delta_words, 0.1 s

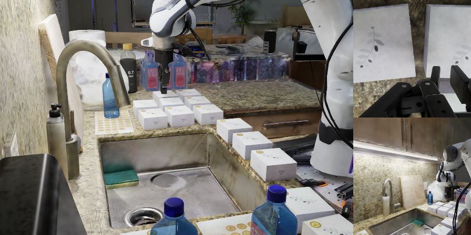R -50 377 1455, -1 100 -2, 21 -2 -98, 13. Camera 459, 0 32 95, 100 0 0

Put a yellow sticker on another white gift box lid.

R left 18 up 12 near 82 tipaway 1 open 12
